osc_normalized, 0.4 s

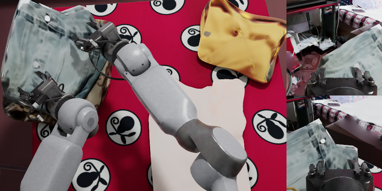R 783 89 131, 66 52 -55, 62 -78 0, 60. L 628 254 131, 62 56 -55, 67 -74 0, 61. Camera 101 -44 1356, 34 -3 -94, -9 -100 0

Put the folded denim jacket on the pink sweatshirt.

[0.006, -0.009, -0.070, -0.006, -0.003, 0.015, -0.33, -0.006, -0.012, -0.072, -0.002, 0.000, 0.003, -0.37]
